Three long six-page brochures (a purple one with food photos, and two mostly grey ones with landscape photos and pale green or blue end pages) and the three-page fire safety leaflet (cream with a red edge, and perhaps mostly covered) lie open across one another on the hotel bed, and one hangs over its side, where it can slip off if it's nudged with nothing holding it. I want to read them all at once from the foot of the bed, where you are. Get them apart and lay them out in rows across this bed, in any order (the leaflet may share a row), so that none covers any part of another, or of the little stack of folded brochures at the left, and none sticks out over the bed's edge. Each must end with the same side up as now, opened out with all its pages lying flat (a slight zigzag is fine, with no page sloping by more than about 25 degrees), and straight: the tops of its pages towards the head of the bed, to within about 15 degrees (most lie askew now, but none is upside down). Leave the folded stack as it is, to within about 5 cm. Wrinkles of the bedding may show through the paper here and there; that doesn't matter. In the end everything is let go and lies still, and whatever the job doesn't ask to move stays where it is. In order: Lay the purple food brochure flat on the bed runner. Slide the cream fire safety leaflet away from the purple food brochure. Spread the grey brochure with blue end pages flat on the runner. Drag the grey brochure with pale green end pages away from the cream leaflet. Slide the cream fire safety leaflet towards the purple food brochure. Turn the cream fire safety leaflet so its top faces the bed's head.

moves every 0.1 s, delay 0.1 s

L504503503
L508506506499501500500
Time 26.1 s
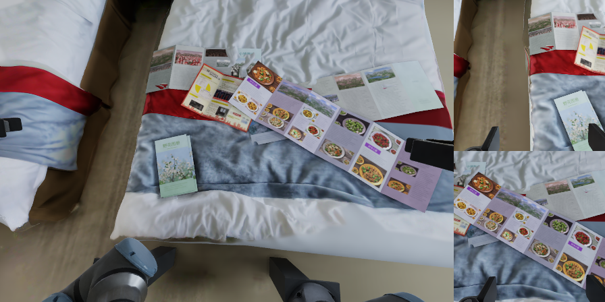C573 R577580276504588547600498494088 L398581289505587549600499491088

L518515513498502500500
L528524520497504500500
L542535529496506500500
L553544537495507500500
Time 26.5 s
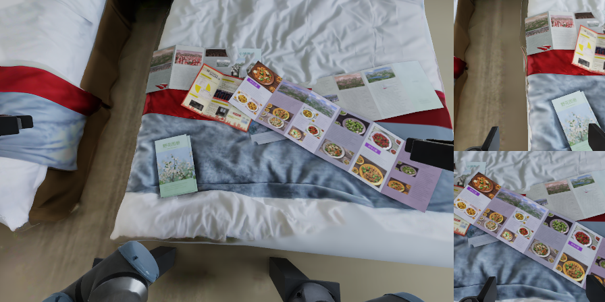C573 R577580276504588547600498494088 L401584292506588547599499489088

L563552544494508500494
L570557548493509500494
L574560551493510500491
L576561552493510500490
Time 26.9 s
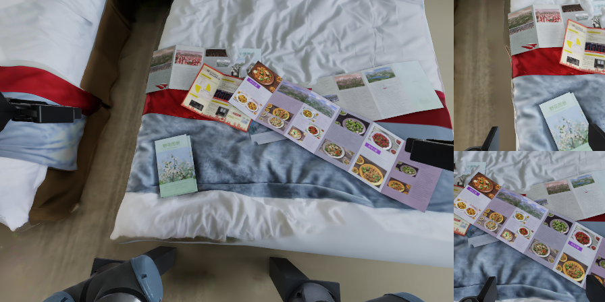C573 R577580276504588547600498494088 L415595302509590543599498483086

L577562552493510500493
L577563552493510499495
L577562552493510500495
L577562553493510500500
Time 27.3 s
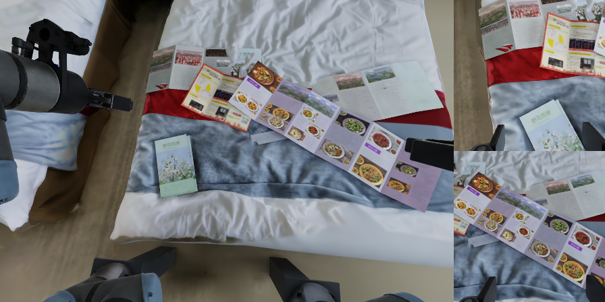C573 R577580276504588547600498494088 L433610315513592536597497475078

L577562553493510500495
L577562553493510500495
L577562553493510500494
L577562553493510500495
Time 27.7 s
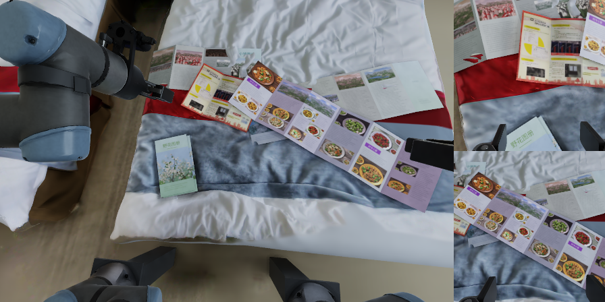C573 R577580276504588547600498494088 L452625328516594529594495467075

L577562553493510500494
L577562553492510500495
L577562553492510500495
L577562553492510499495
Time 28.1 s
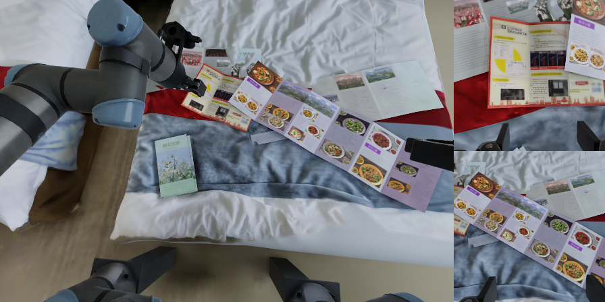C573 R577580276504588547600498494088 L470639341518596522591492459070

L577563553493510499494
L576563553493510499495
L573562550493510500495
L570561548494509500500
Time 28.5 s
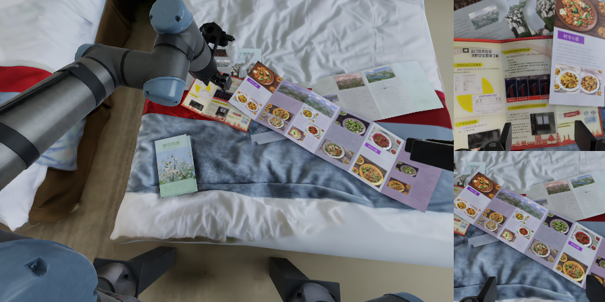C573 R577580276504588547600498494088 L488654354520597515587489453065

L562558542495508500500
L555556537496506500500
L543549529497504500500
L534542523498503500500
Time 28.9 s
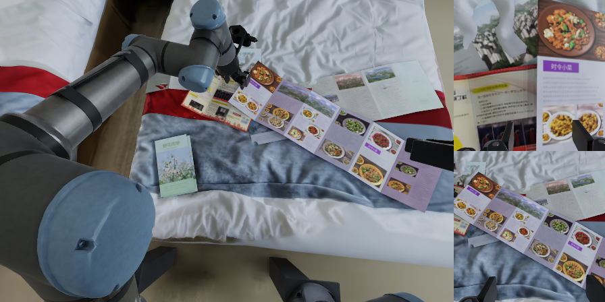C573 R577580276504588547600498494088 L503668365521597509584487447062

L524532516
L516524511
L510516506
L506510503
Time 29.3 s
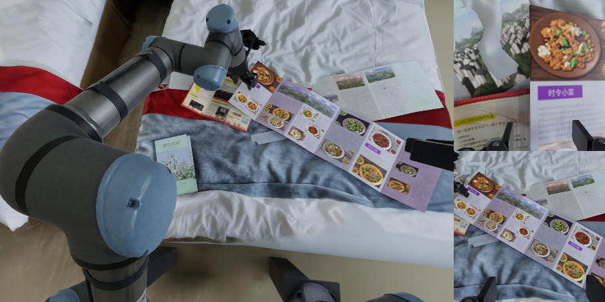C573 R577580276504588547600498494088 L510677370521598507583486446062

L504505502
L502503501
L502501500
L501501500
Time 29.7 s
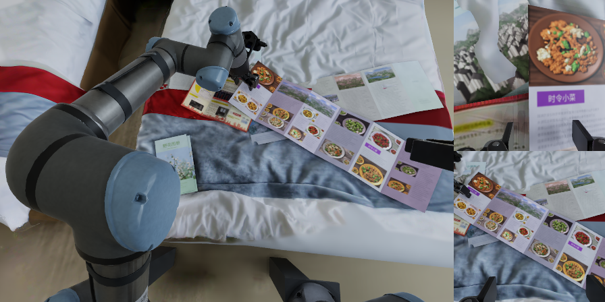C573 R577580276504588547600498494088 L511678370521598507583486446062

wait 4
L503501498494500491500
L506502496488500483500
L504502498482500473494
L500501500477500465494
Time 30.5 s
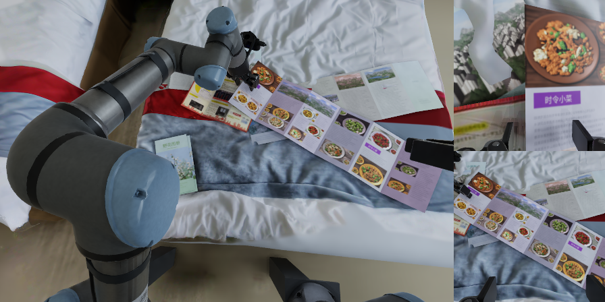C573 R577580276504588547600498494088 L512679370527596503582479446062

L499499500475500462490
L499498501474500461490
L503497498479499468491
L507497496484499475493
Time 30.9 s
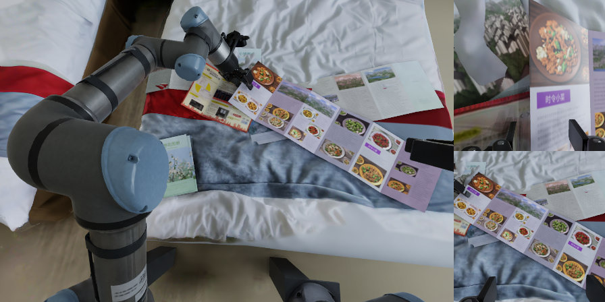C573 R577580276504588547600498494088 L512679369554583484570446454055

L511496493490499484493
L514495491494499490494
L513489491497500495487
L510483492498500497487
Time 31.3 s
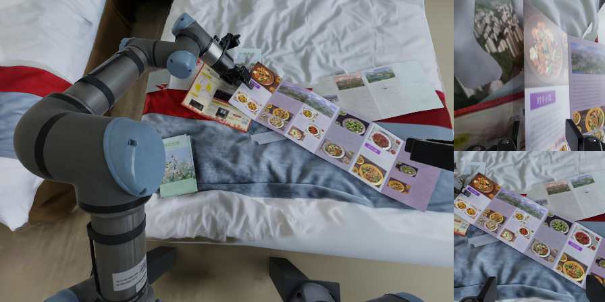C573 R577580276504588547600498494088 L515678368567571477560431461048

L509478493499500499478
L507471494499500499479
L507470494500500500472
L508470494500500500476
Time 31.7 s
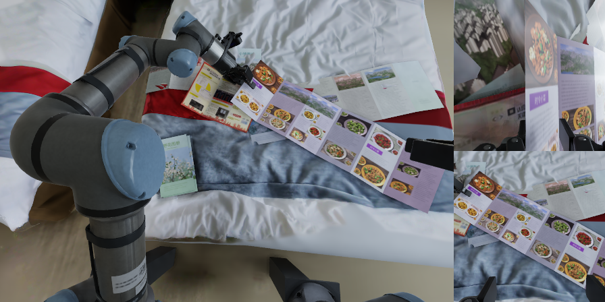C573 R577580276504588547600498494088 L517674366568569476559429462033

L508474494500500500471
L509478495500500500475
L507484496500500500483
L506488497500500500488
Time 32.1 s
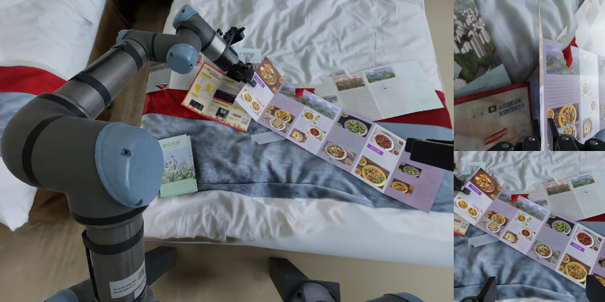C573 R577580276504588547600498494088 L519668365568569476559429462009

L504492498500500500495
L502494499
L501496499
L500496500
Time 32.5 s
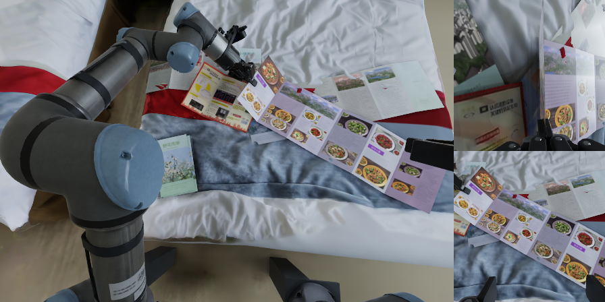C573 R577580276504588547600498494088 L520667364568569476559429462003

L500497500
L500498500
hold
hold
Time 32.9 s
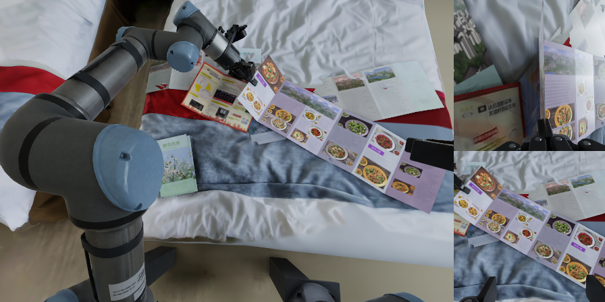C573 R577580276504588547600498494088 L520666364568569476559429462003

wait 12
L499499496
L498497492500499500498
L495494481500497500498
L492491470500496500498
L488490455500494500498
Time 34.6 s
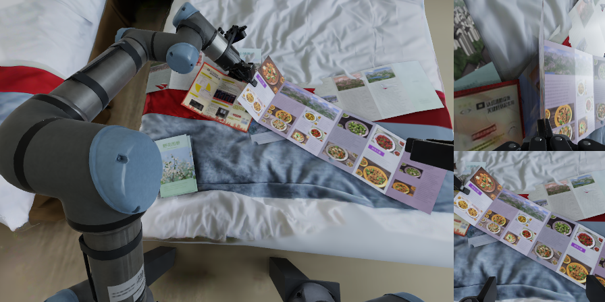C573 R577580276504588547600498494088 L520666362568569476559429462003

L485490442500492500498
L482492430500491500498
L480494422501489500498
L478496416501489500498
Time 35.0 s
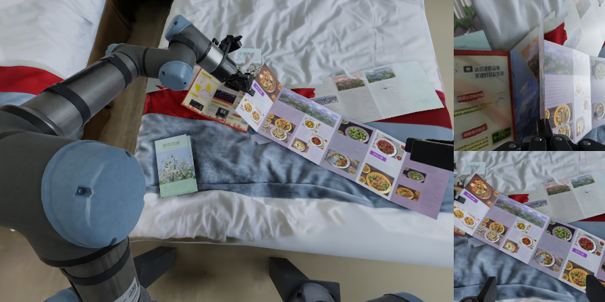C573 R577580276504588547600498494088 L517663350569569480561429466003

L477497413501488500498
L477498412500488500498
L477499411500488500498
L477499411500488500498
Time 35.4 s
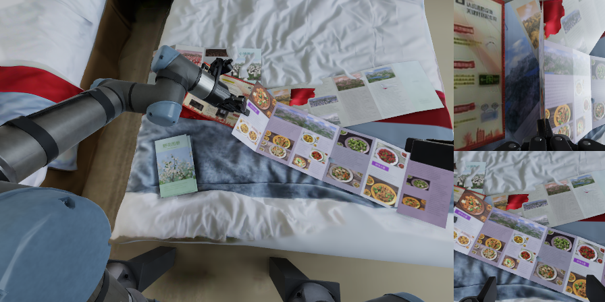C573 R577580276504588547600498494088 L511663330571570488565429471003

L477500411500488500498
L477500411500488500498
L477500411500488500498
L476500411500488500498
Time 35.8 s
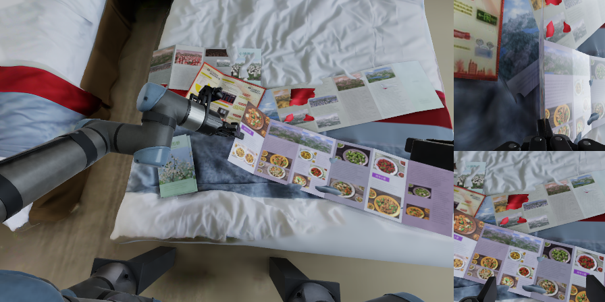C573 R577580276504588547600498494088 L506662308572569495567429478003

L476500411500488500498
L477501413500488500498
L478501415500489500498
L480501424500490500498
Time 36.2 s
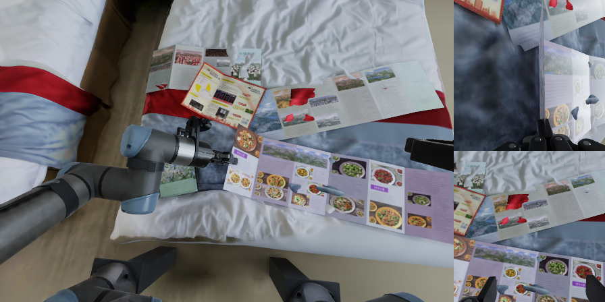C573 R577580276504588547600498494088 L500662285572569503569429485003

L482501432500491500498
L486501448500493501498
L489501460500495501498
L490507474500496502514
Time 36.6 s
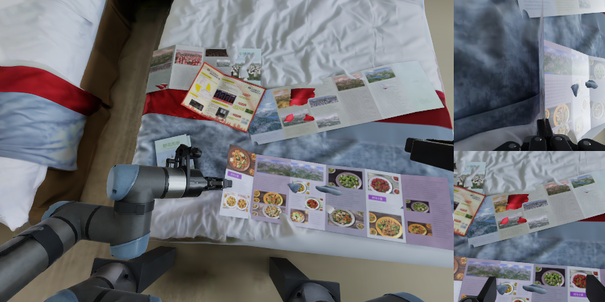C573 R577580276504588547600498494088 L496662271572569508570429490003

L490513485500498502510
L484520493501499510527
L477526498502499517527
L472530501503500526536
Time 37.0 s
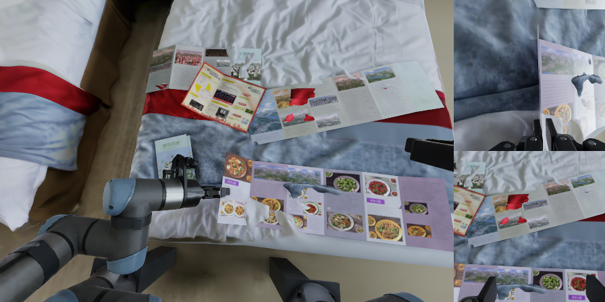C573 R577580276504588547600498494088 L494664266569572510572431491012

L469532502504500533532
L469531504505500538535
L470529504505500541527
L474525504505500541523
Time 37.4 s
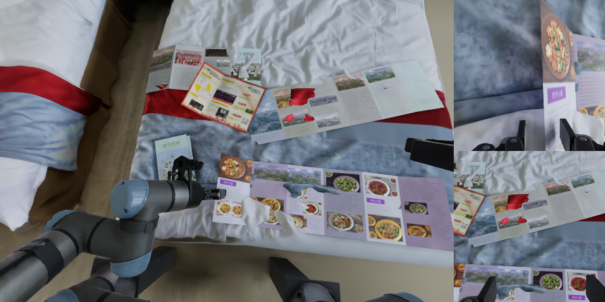C573 R577580276504588547600498494088 L487672267549586512587452489042

L478521503505500540515
L485515502504500533509
L490510502504500526500
L494506501503500517500
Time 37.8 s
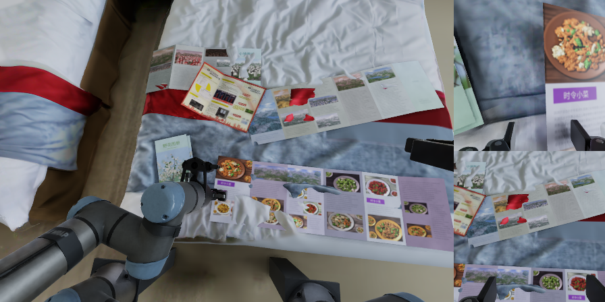C573 R577580276504588547600498494088 L481678267516598515598486488061

L496503501502500511500
L498502500501500506500
L499501500500500503500
hold
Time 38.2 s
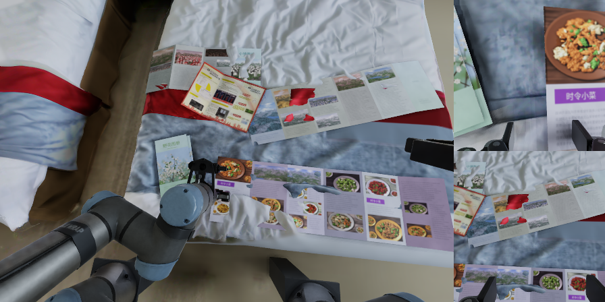C573 R577580276504588547600498494088 L481679268508598517599494488061

hold
hold
hold
hold
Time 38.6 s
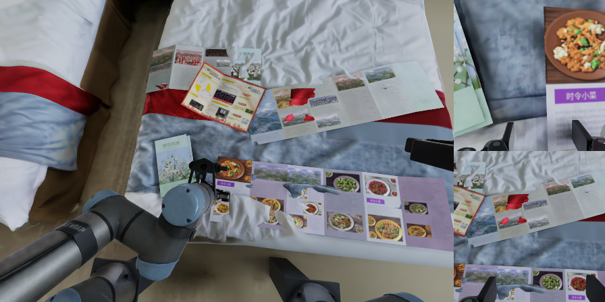C573 R577580276504588547600498494088 L481679268507598516599495488061

L499495502
L498491505
L496483515
L494477525501501499500
L491473541502502498500
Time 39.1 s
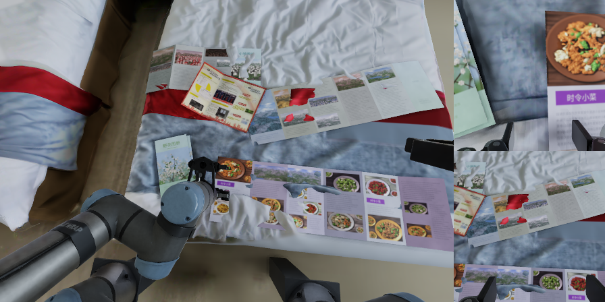C573 R577580276504588547600498494088 L480677269507598516599495488061

L487471554503503498500
L483475570504505497500
L480480582505506497500
L478487591506507496500
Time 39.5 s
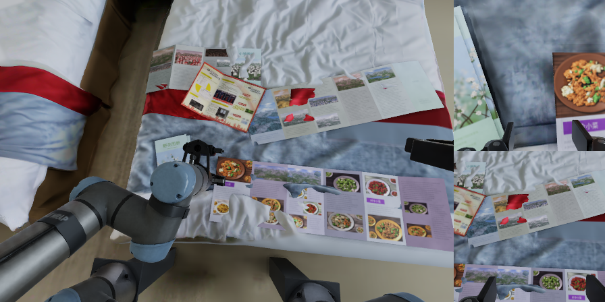C573 R577580276504588547600498494088 L477671281509598518599494485061

L476493597506508496500
L475496601507509495500
L475498603507509495500
L474499603507509495500
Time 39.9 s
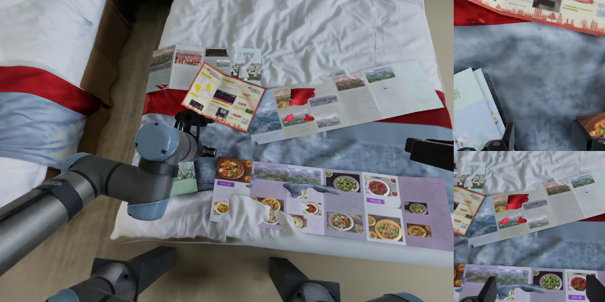C573 R577580276504588547600498494088 L472669304513597522597492479061

L474500603507509495500
L474500603507509495500
L475500603507509495500
L476504597507508496500
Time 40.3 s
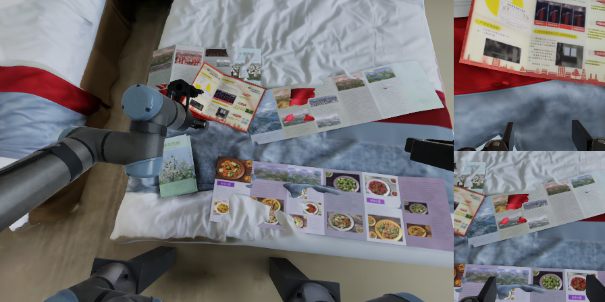C573 R577580276504588547600498494088 L466669328519595526595489471061

L477507592507507496500
L480513579505506497500
L483518569504505497500
L487522553503504498500
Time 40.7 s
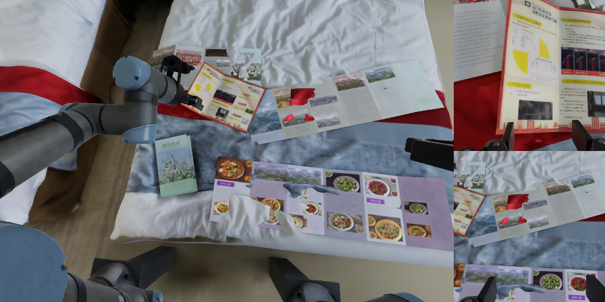C573 R577580276504588547600498494088 L461670351524593530593488465061

L490523540502502499500
L493520528
L495517519
L497511512
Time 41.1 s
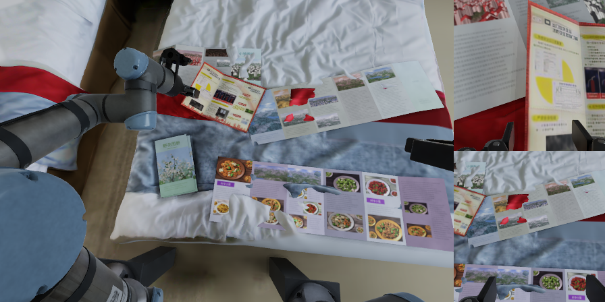C573 R577580276504588547600498494088 L458676361525592531592487462061

L498507507
L499504504
L499502502
hold
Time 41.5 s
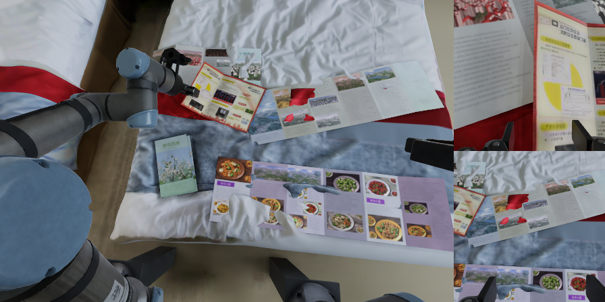C573 R577580276504588547600498494088 L457678363525592531592488462061

hold
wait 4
L503501499496501489500
L505502498492501479500
L503501499488501468495
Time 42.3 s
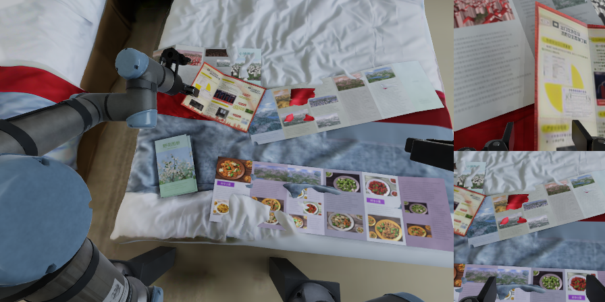C573 R577580276504588547600498494088 L457678364528591530591485462061

L500500500484501460495
L499499500483500457491
L498497501482500456491
L503497499485499464491
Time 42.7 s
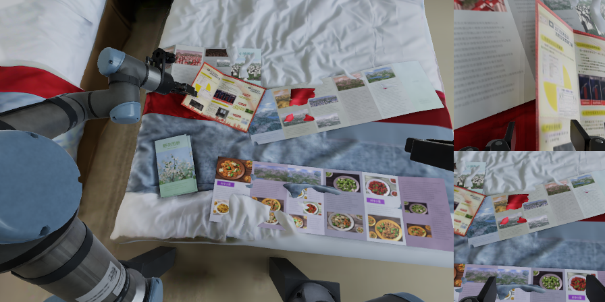C573 R577580276504588547600498494088 L458679363554582519582454465057

L507497497489499472493
L512496495493499482492
L516495493496500490494
L514493494499498494486
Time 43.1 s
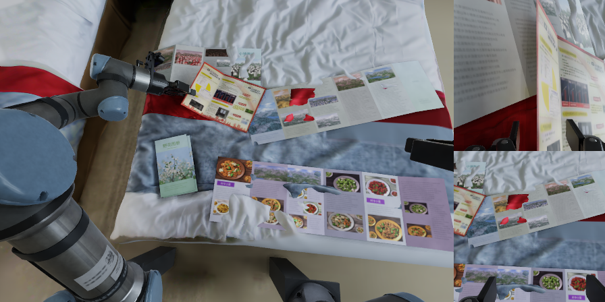C573 R577580276504588547600498494088 L459678363573567512567432471050

L511492494501497496487
L508489495506493496479
L505484496510489495480
L504483496513486494472
